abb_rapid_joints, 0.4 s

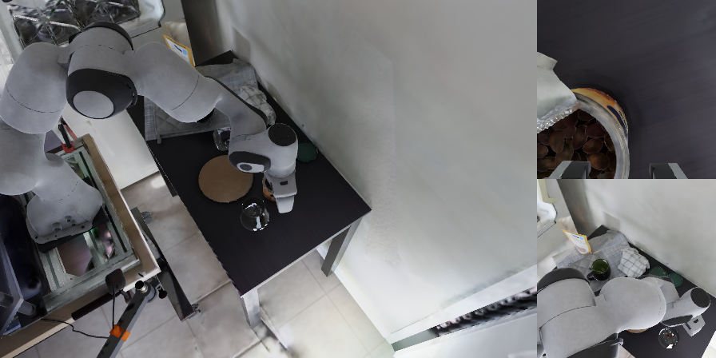R joints -20 40 -8 -109 9 147 31, 547 -286 75, -2 1 -100, -34 -94 0, 33. Camera 236 -742 1097, 26 43 -87, 85 -53 0
MoveAbsJ [-19.5,40.4,-8.0,-109.0,9.2,147.5,31.5], vmax, fine, tool0;
g_MoveTo 32.6;

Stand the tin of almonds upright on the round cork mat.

MoveAbsJ [-20.1,42.5,-7.3,-108.3,9.7,149.8,31.1], vmax, fine, tool0;
g_MoveTo 34.3;
